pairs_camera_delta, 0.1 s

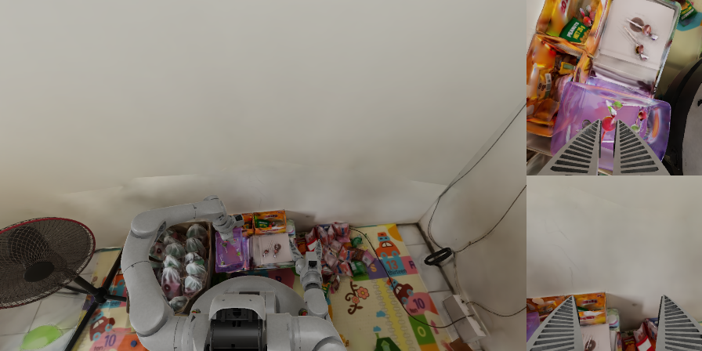R 184 298 1187, 1 -49 87, 100 0 -1, 119. L -163 343 1402, 11 58 81, 38 73 -57, 20. Camera 1653, 0 -64 -77

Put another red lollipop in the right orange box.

L: position x=+23 y=-17 z=+16 rotation rx=+3.1 ry=+1.9 rz=-1.6 grip=-12
